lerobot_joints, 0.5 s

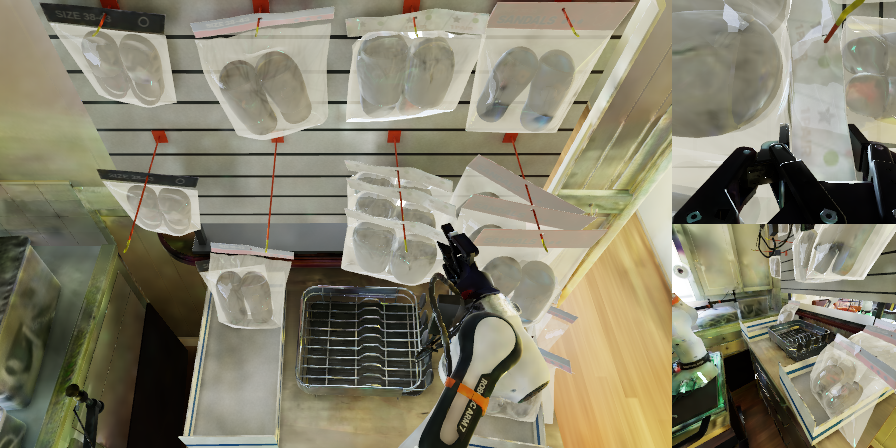R joints -12 -19 -18 -113 89 130 -8, 588 -208 652, 93 36 0, 1 0 100, 46. Camera -16 2 1504, 59 2 -80, 3 -100 0
{"j1.pos": -12.5, "j2.pos": -18.7, "j3.pos": -18.5, "j4.pos": -113.4, "j5.pos": 89.4, "j6.pos": 129.9, "j7.pos": -8.1, "grip.pos": 55}

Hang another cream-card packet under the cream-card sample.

{"j1.pos": -11.7, "j2.pos": -14.3, "j3.pos": -17.3, "j4.pos": -109.0, "j5.pos": 91.8, "j6.pos": 132.7, "j7.pos": -8.9, "grip.pos": 8}
